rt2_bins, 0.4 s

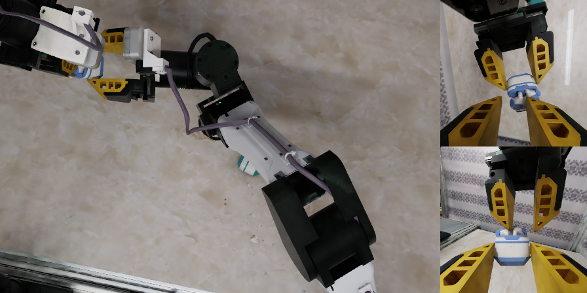R 374 204 191, -19 97 16, 97 17 17, 44. L 380 230 222, 18 -33 -93, -98 5 -21, 29. Camera 154 -24 769, 23 4 -97, 19 -98 0

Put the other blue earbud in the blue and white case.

0 126 130 128 128 128 128 255 128 128 128 128 127 128 197
